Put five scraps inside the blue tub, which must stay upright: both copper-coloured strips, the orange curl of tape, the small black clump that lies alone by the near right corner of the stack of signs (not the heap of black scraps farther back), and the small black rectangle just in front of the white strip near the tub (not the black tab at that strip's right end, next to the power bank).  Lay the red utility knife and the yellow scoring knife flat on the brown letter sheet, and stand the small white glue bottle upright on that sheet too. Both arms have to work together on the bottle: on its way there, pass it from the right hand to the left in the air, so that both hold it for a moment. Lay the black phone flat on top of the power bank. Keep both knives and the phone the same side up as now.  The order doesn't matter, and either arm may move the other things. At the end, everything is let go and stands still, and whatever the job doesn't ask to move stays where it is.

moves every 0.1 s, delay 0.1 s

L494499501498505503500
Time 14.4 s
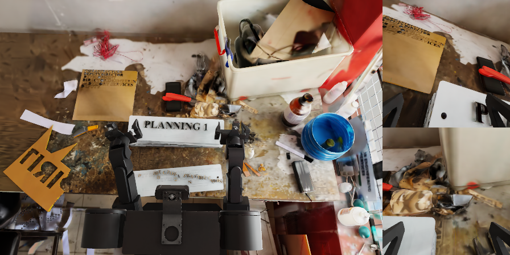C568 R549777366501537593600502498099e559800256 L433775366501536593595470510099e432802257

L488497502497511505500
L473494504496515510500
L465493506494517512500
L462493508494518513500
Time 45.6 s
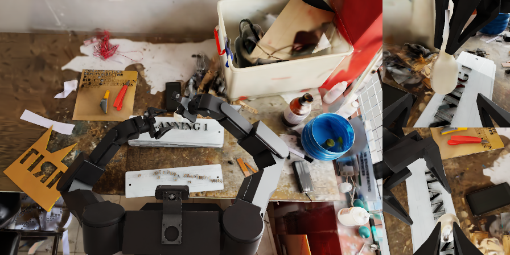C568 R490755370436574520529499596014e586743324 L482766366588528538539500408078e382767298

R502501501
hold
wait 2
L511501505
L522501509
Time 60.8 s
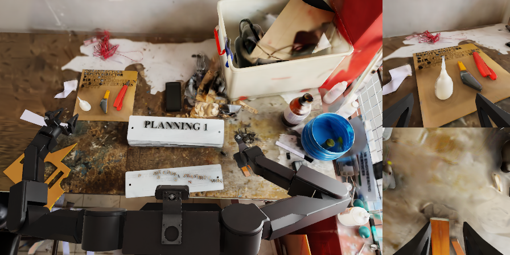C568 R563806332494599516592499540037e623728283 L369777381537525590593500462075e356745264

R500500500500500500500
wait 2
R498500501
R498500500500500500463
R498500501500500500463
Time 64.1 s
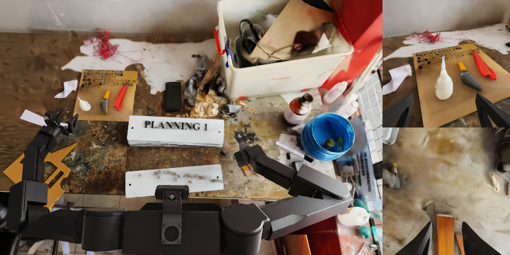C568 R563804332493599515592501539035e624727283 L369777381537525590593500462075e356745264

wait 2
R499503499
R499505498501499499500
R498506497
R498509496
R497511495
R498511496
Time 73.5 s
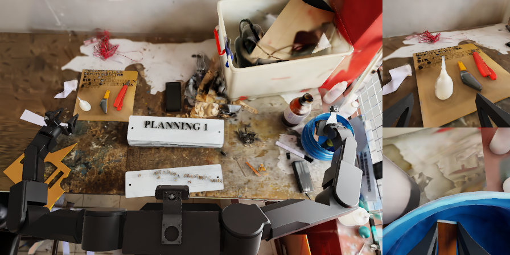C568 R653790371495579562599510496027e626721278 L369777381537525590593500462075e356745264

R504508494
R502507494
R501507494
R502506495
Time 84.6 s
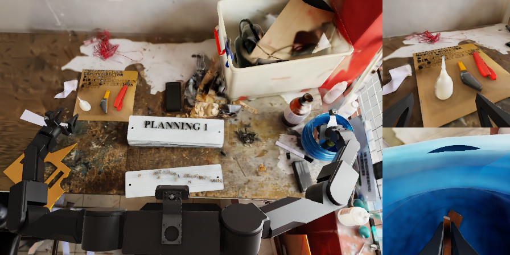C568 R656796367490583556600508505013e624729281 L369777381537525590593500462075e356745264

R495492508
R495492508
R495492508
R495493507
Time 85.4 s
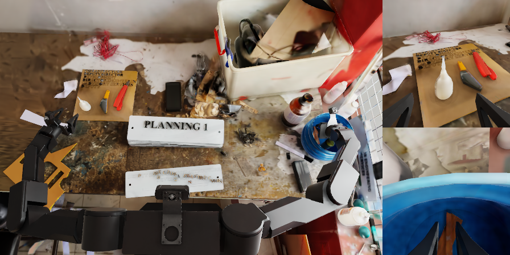C568 R656795369490582557600507506020e624728281 L369777381537525590593500462075e356745264

hold
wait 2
R497486498
R494472496
R492452490
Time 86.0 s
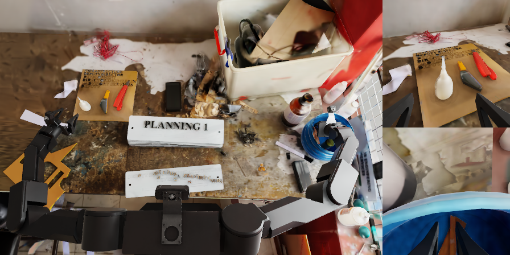C568 R653792371489582556599508507020e625727280 L369777381537525590593500462075e356745264

R499443480
R497440480
R490441485
R483454483498498499500
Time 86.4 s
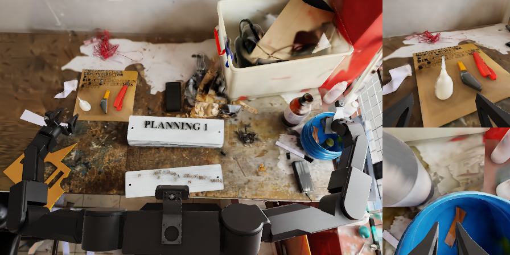C568 R650771366490582556599508506020e629718268 L369777381537525590593500462075e356745264

R479461480496498499500
R469474470492497497500
R461486463490497496500
R453500456486495496500
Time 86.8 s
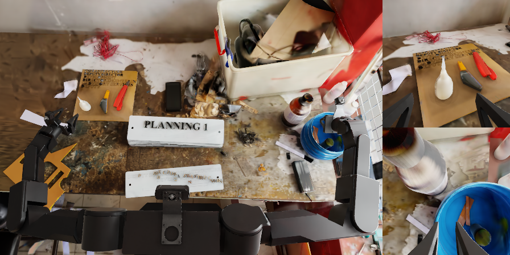C568 R641758359491586551600507506020e630709259 L369777381537525590593500462075e356745264

R451511454482495496500
R457525462481494496506
R464535468482494496506
R479551476481496496510
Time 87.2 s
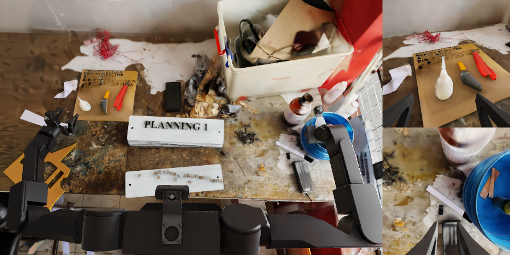C568 R624762344494595530599503510023e630703253 L369777381537525590593500462075e356745264

R483559482481495497507
R486558489483497499509
R492551488484499498506
R503539490488501497506
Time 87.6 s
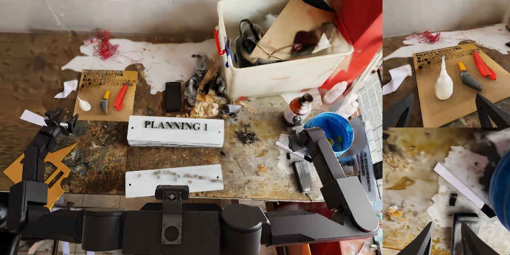C568 R615781339497600507599501517034e630711260 L369777381537525590593500462075e356745264

R503534491490501498500e497521512
R504527491491502498500e498516509
R502522494493502499500
R505514495495502499500
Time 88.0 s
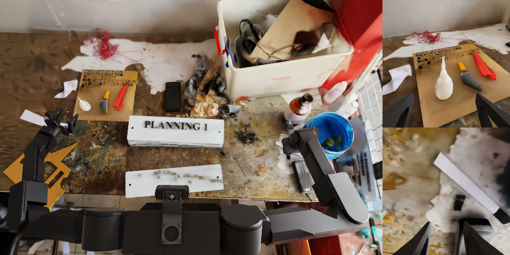C568 R614792337500600495598501519038e629718266 L369777381537525590593500462075e356745264

R506512496496502499500
R507508496497502499500
R507506497
R507503497
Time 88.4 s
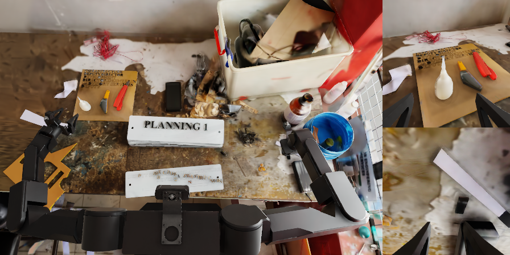C568 R613795336501600492598501519038e629720267 L369777381537525590593500462075e356745264

R507503497
R506503497
R506503497
R505503497
R503502498
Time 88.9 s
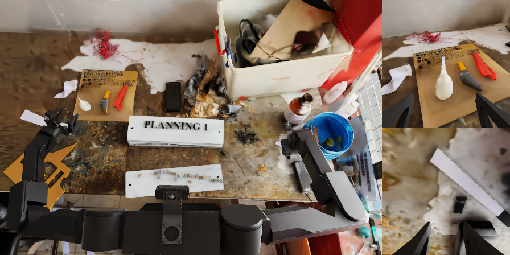C568 R614795336501600492598501518038e629720267 L369777381537525590593500462075e356745264

R502501498
R501501498
R501501498
R501501498
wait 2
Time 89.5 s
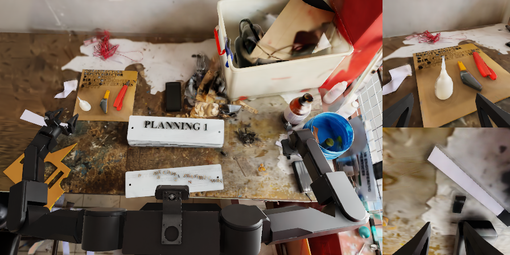C568 R615796336501600491599501517038e629720267 L369777381537525590593500462075e356745264

hold
R507508498497501499500
R513517497494501499500
R512522499494501499500
R506523500495501499500
R502517501
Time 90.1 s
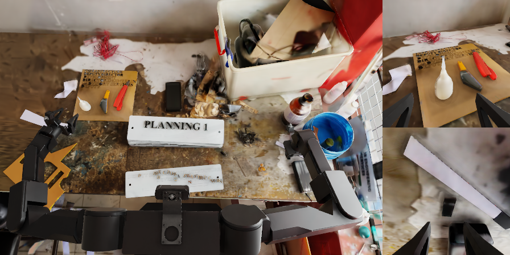C568 R619800334502599485599500516038e628722269 L369777381537525590593500462075e356745264

R500514501e498500509
R499511501e499497508
R498503504
R500500500500500500500
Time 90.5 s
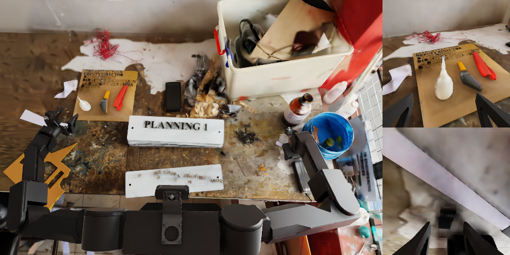C568 R620806332503598480599500516038e628724271 L369777381537525590593500462075e356745264

R500500500500500500500
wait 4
R499498501
R499496501
R498496503
R497496505
R497497506501500500496
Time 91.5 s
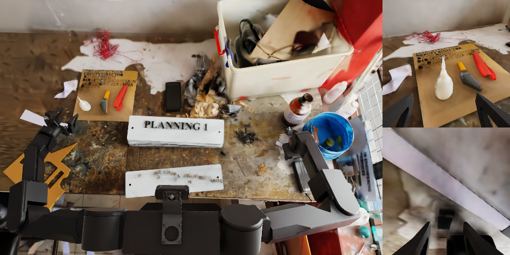C568 R621806332503598480599500515038e628724271 L369777381537525590593500462075e356745264

R496498508e499495508
R495499507501499500494e499494509
R496497506
R498498504
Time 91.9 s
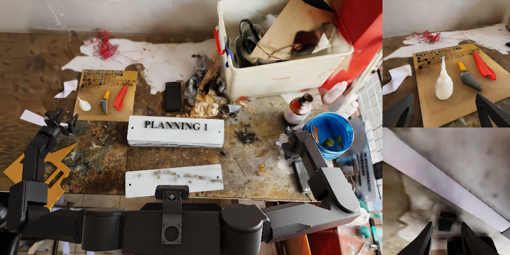C568 R620807333504598480599499516032e627723273 L369777381537525590593500462075e356745264

R498499505
R498499505501500501494
R498499505501500501494
R498499505501501501490e499494506
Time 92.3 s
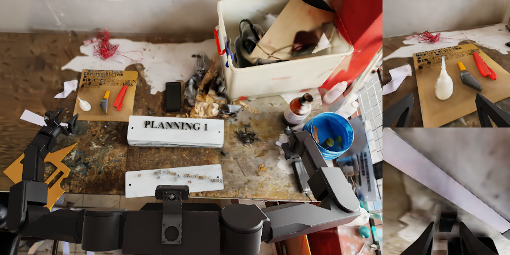C568 R620807333504598480599499517027e627723273 L369777381537525590593500462075e356745264

R499499504501501501494e499493507
R501499504501500500478
R501499502500501500481
R501499502500501500488
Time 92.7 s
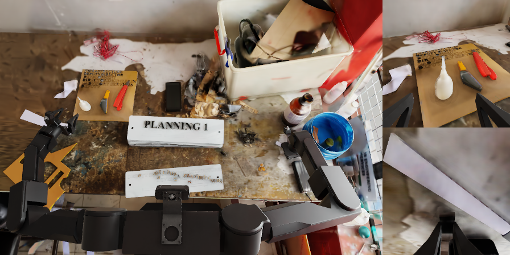C568 R620807334504598480599500517013e627722274 L369777381537525590593500462075e356745264

R500500502500501500488
R499500502500500500488
R498500502
R498499502
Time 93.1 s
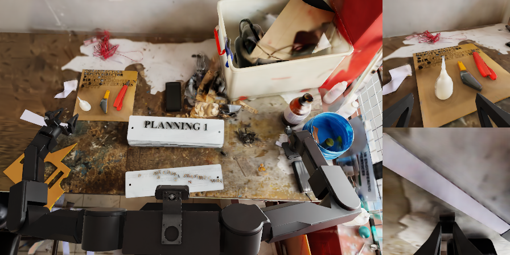C568 R620807334504598480599499515013e627721275 L369777381537525590593500462075e356745264

R498499502
R498500501
R498500501
hold
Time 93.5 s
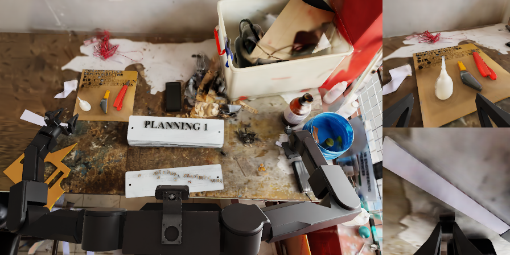C568 R620807334504598480599499516013e627721275 L369777381537525590593500462075e356745264

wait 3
R498486497
R497472495
R499452497507499501490
R506437498512501501490
R513431500517501500490
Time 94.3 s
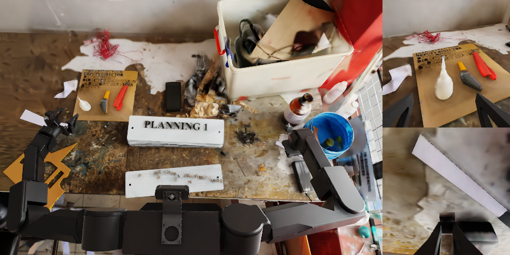C568 R618796334501599484599501515013e628716270 L369777381537525590593500462075e356745264

R512433505522500501490
R516441507522501502490
R524447509520501501490
R537463516518502500490
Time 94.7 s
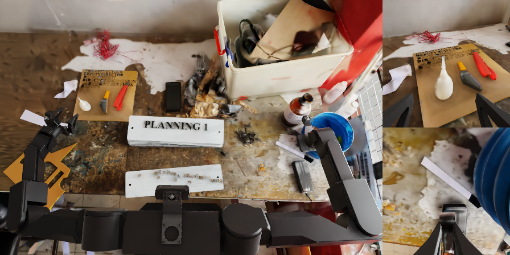C568 R623772338498599513599500514013e630704257 L369777381537525590593500462075e356745264

R549476522517503500490
R562489523513506500490
R565495525512507500490
R555504527511505500490
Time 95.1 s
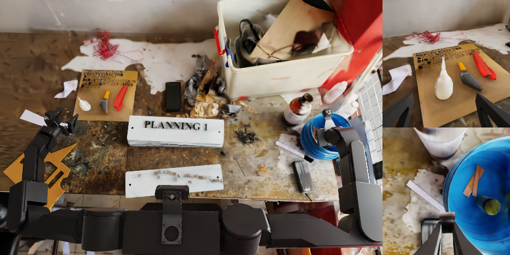C568 R640764346496594535599499514013e630703255 L369777381537525590593500462075e356745264

R544512524508504501490
R530522519504504500490
R521529516502504499490
R510535513
